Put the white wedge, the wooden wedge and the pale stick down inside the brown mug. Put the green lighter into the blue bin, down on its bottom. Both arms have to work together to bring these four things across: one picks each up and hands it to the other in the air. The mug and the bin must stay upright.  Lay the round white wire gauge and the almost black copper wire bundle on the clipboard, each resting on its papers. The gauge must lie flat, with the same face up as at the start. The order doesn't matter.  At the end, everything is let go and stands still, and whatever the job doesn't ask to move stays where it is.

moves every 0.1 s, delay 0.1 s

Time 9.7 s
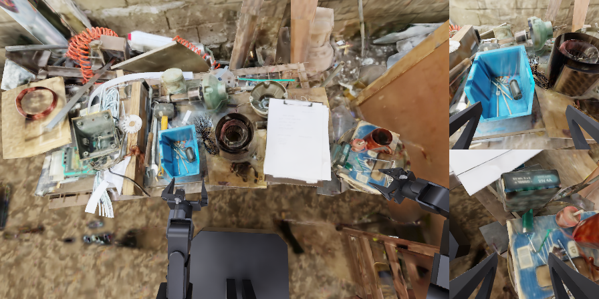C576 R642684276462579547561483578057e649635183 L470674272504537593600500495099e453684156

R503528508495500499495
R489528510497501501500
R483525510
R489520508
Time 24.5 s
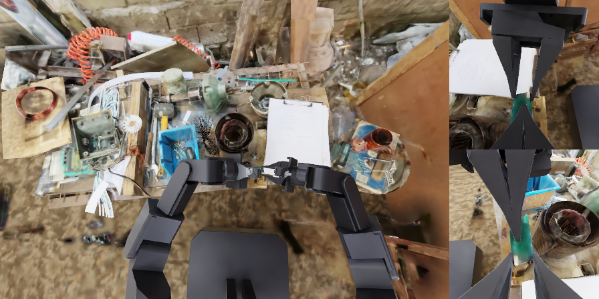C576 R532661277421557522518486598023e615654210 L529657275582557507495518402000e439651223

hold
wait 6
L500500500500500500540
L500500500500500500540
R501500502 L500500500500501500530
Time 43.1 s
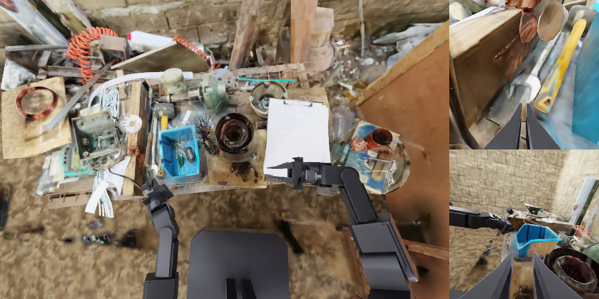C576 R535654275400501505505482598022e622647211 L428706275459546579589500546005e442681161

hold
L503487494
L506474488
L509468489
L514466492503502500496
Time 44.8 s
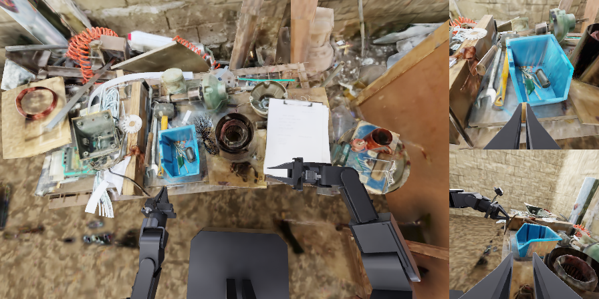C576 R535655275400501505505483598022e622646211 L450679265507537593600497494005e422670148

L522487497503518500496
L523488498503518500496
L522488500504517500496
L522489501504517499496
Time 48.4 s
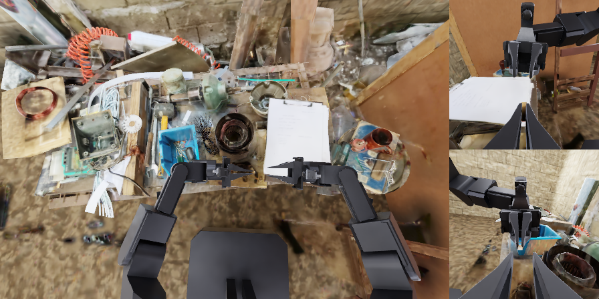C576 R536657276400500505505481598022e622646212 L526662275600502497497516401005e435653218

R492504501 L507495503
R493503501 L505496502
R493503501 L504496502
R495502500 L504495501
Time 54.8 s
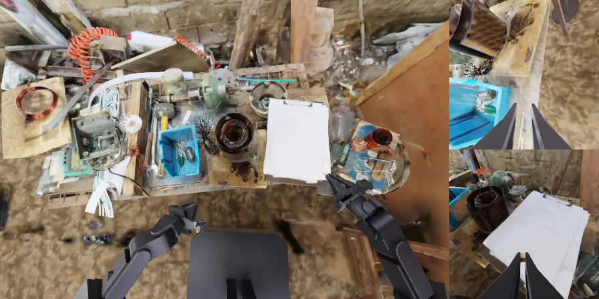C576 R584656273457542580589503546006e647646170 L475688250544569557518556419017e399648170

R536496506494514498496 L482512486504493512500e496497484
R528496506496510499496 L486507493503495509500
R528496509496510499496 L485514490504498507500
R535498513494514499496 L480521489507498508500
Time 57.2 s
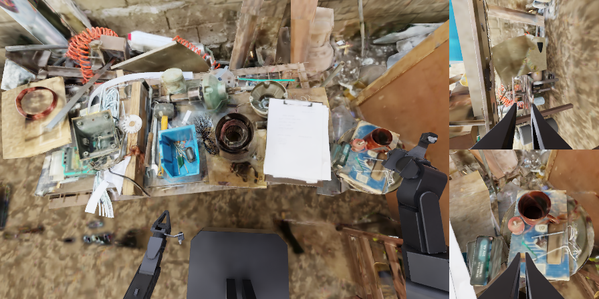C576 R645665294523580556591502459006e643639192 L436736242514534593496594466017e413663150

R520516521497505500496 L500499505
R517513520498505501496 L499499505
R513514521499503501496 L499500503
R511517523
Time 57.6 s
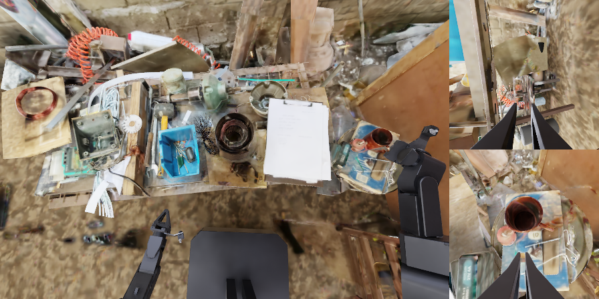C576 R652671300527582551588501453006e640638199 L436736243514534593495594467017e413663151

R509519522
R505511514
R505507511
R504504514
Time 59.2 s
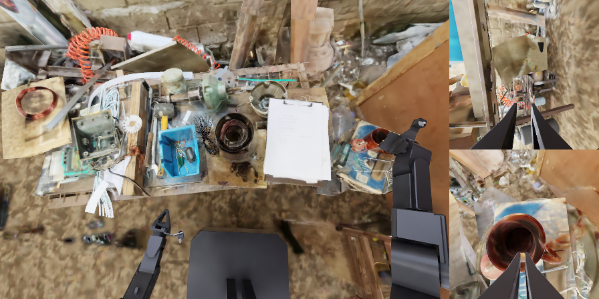C576 R660685311528582550587500451006e632634212 L436736243514534593495594467017e413663151

R496494506
R498498502
hold
hold
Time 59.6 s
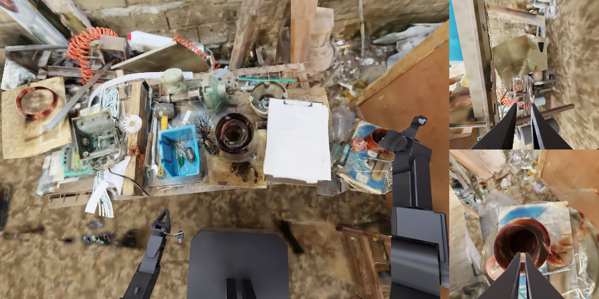C576 R659684313527582551588501452006e631632214 L436736243514534593495594467017e413663151

R503505507 L492500505500502501500
R507510513501500499496 L484500510500503501500
R506514509 L477499513500503501500
R505518501 L473499513500503501500
R507520495 L472500512499503501500
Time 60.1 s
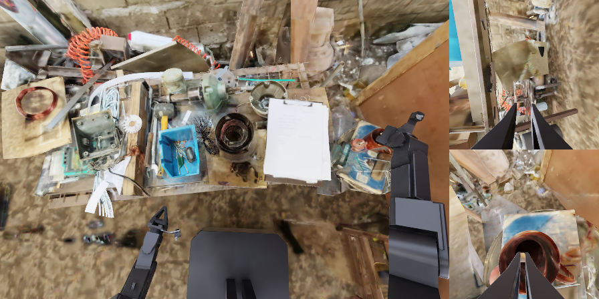C576 R660686318527580554588502453006e627628220 L433736247520533592493594467017e412663155

R505518495 L473501512499503501500
R502510496 L472499513500503502505
R501505497e500502500 L471500513500502502505
R502501499501500499514 L480500507
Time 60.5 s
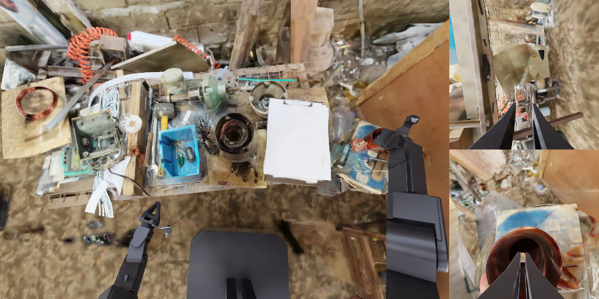C576 R662691317529581551588499452006e624625224 L425736252527534590491594468020e410661160

R496503500502502504509 L488501502
R497501501501500501507e501499500 L496500498
R498504499 L497500498
R505502496498498496500 L497500498
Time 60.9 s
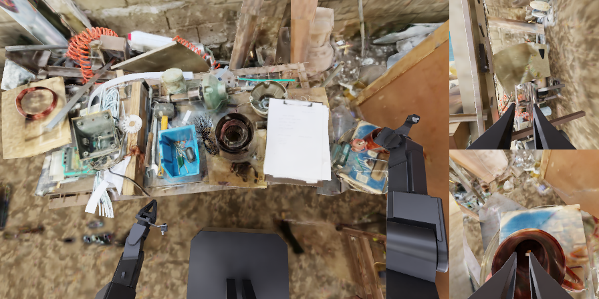C576 R660691318527581552587503452015e624626223 L422736254527534590489594467021e410661162

R503501498 L497500499
R502502498 L497500499
R502503497 L498500499
R501495495
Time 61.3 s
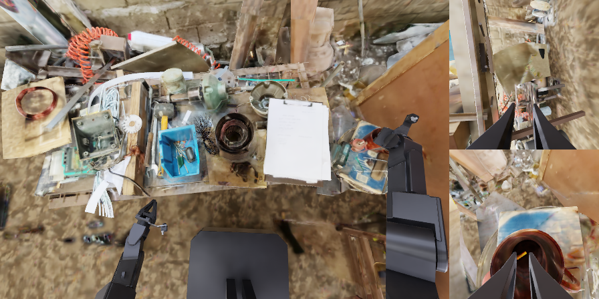C576 R660691318528581552588501453015e624626223 L422736254527534590490594467021e410661162

R500486493
R501480497502499498500
R501482502503499499500
R497484504503499500500
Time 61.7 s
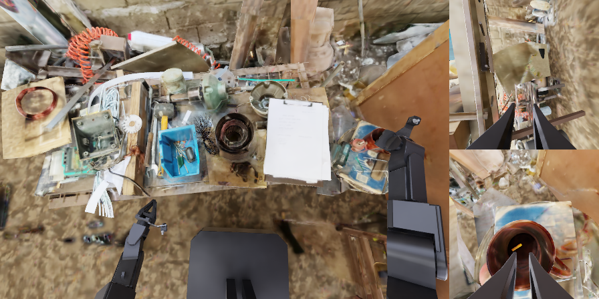C576 R660688315529581551588499452015e628631218 L422736254527534590490594467021e410661162

R499488499
R502489497
R504489497
R503489498
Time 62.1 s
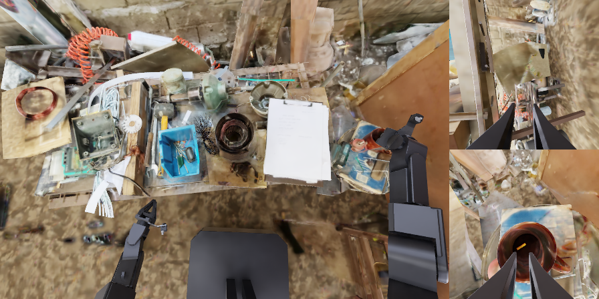C576 R659684315528581551588499452015e629632216 L422736254527534590490594467021e410661162

R502490498
R502492497
R503494498
R504496499
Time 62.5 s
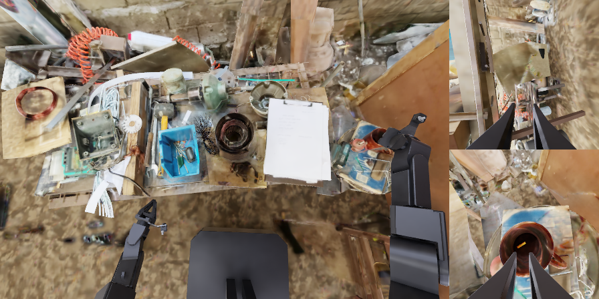C576 R658682315528581552588499453015e630633214 L422736254527534590490594467021e410661162

R504498499
R504498499
R504497499
R504498499
R504497499
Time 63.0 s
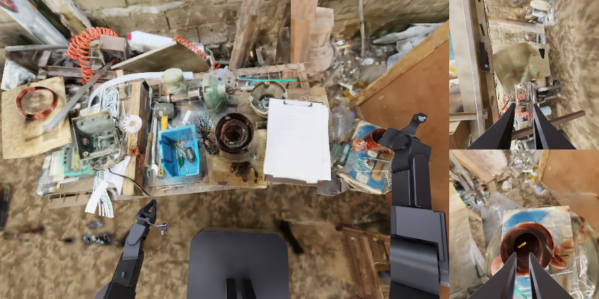C576 R658682315528581552588500453015e631633214 L422736254527534590490594467021e410661162

R502498500
hold
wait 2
R491485484 L509481491
R482471468 L519463483
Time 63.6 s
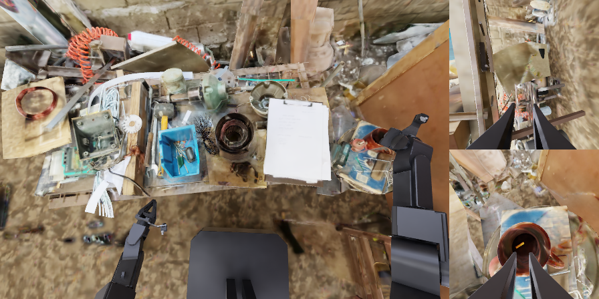C576 R659681313528581551587500451015e632633212 L421735253525535590490594467021e408660161

R476463463503496498500 L530453482500504498500
R470460466504495498500 L532454494500502497500
R466465475505493499500 L525467503497499496500
R467475480506491499500 L516479506493497495500
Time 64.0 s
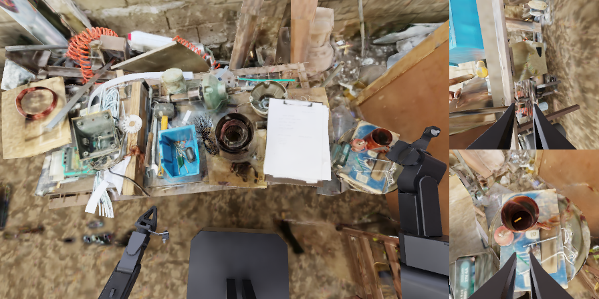C576 R651669298528582551587501451015e640638198 L427723247523540589490592462021e400650153

R475485483504493499500 L509490503493496497500
R473491483505490499500 L507492503491495498500
R469491484508486499500 L508493504488494497500
R476496486506489499500 L508488507494497498500
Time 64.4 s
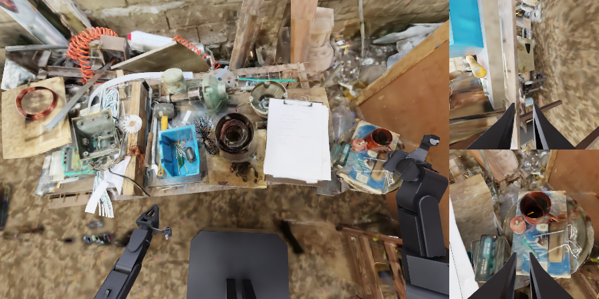C576 R641663291522577560592503462015e644640189 L429721248517554583498584446021e397646154

R475496487505490499500 L507487511495497498500
R469494487507487500500 L505490511491494497500
R473497487506489500500 L505488512495496499500
R474498486506489499500 L506487514495496498500
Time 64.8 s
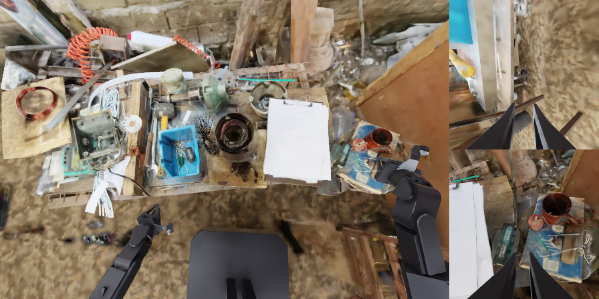C576 R630661286512571569597506478015e645643181 L430720248512565575505575435021e395643157

R469495486507486499500 L505492512490493497500
R475498486505489499500 L504489514494496499500
R474498486505490500500e498509484 L504487516495496498500
R469496486507487500500e498509483 L503493511490493498500
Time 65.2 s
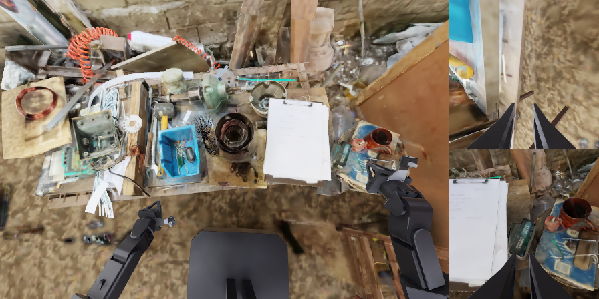C576 R620659282501565576600506494015e646644175 L432719251508575566513565425021e395643161

R472499487506490501500 L503491514494495499500
R471500487505489501500 L505489516495495498500
R466497487507486501500 L505495511489493497500
R473500487504490500500 L506495513493495497500
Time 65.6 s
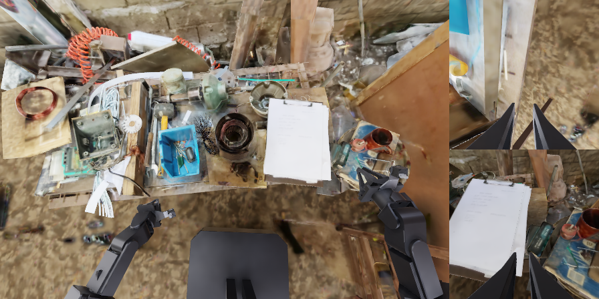C576 R609657277487556582599506512015e646646169 L432717253504584553520552417021e396644166

R474500488505490500500 L503495515494494498500
R467497488508486499500 L500500508489492498500
R475501488504490499500 L503499512493494498500
R474501491504490500500 L502498515495494498496
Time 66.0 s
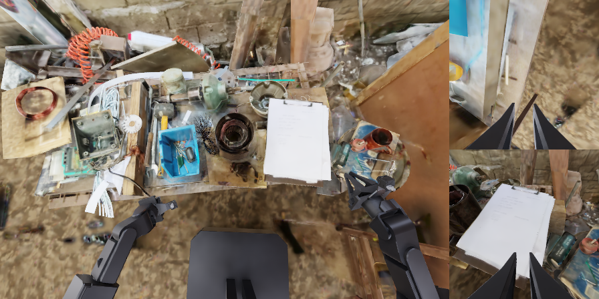C576 R598655274474548584596504528015e646647166 L433716255502591542529539413021e398646172

R466500491506486500500 L502502512492493498500
R472505491503489499500 L503501513495495498500
R472505493502488499500 L505507518
R465503494503483500500 L504516519
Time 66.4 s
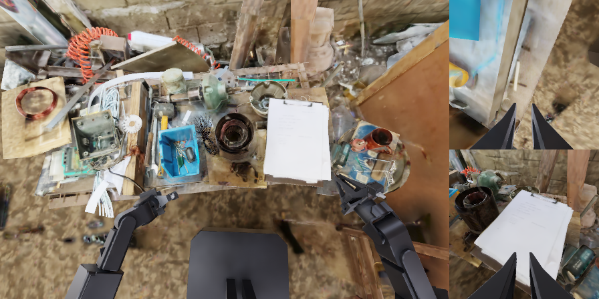C576 R587653271461542582590500543015e646647167 L434716260501594534535532412018e401649178

R466502497503482499500 L505514514
R470498503503483499500 L505508503
R471499506502483499500e493502524 L502504499
R469501507502483498500 L502503499
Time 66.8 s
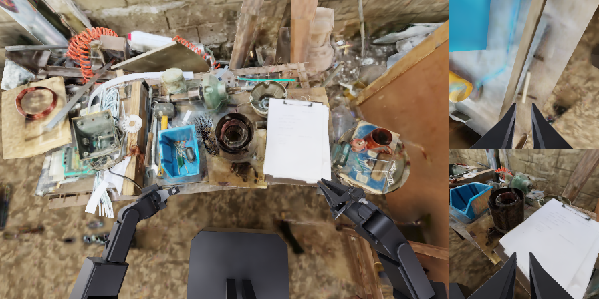C576 R574652268441539570575495566015e646646172 L434719264501594534537532412018e404651181

R467501510502483500505 L501503499
R464501509502482500505 L501503499
R467501512502483500500 L501502499
R465501512502482500500 L502501500
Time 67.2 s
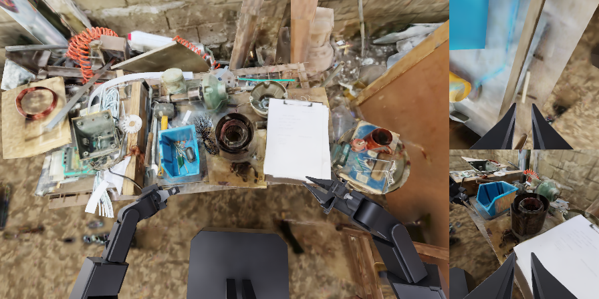C576 R561652269425539554554490583018e643646182 L434719264501594534536531412018e404651181

R465501512502483500500 L502501500
R465500512502483499500 L502501500
R477501509500490499500
R480500511500492500505
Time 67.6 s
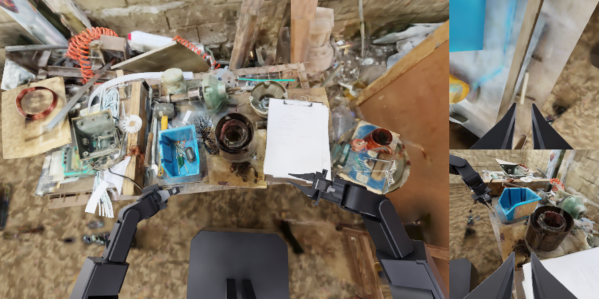C576 R549651271414538535532486594018e637645196 L434720264501594534536531412018e404651181

R478503506501489499505
R474500509501489500500
R482500507501493500500
R487503507500495499500
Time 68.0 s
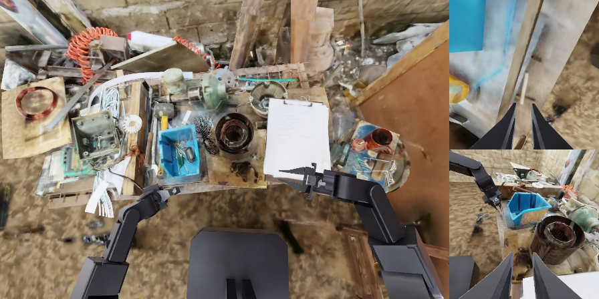C576 R542650272410537524519484597022e632643204 L434720264501594534536531412018e404651181

R486503504500494499500
R482499506501494500500
R484499505501495500500
R487501504500495499500
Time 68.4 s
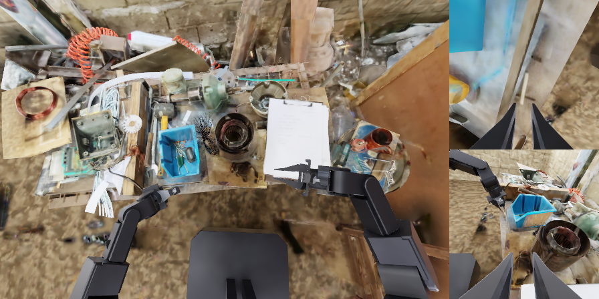C576 R539651273409538517512483598022e629642208 L434720264501594534536531412018e404651181

R487501504500495499500
R486500505501495500500
R487500503501496500500
R490501503
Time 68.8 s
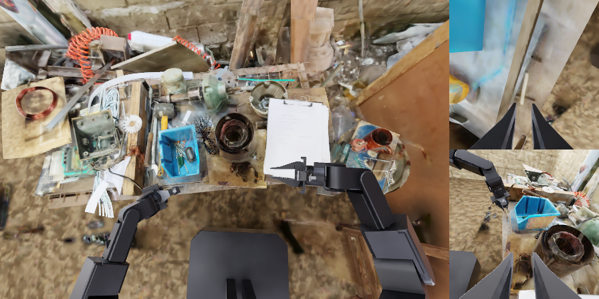C576 R537650274408538512506482598022e627641212 L434720264501594534536531412018e404651181

R492501502
R493500502
R493500501
R493500501
R493500501
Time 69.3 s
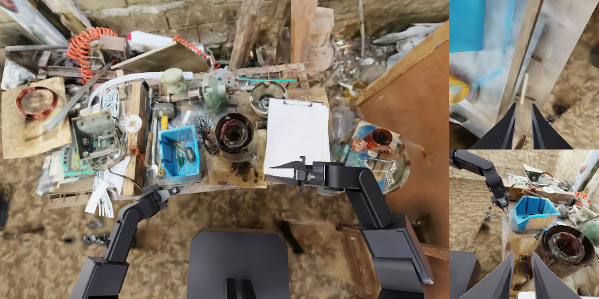C576 R536651274408538512505482598022e626641212 L434720264501594534536531412018e404651181

R494500501
R497500501
hold
hold
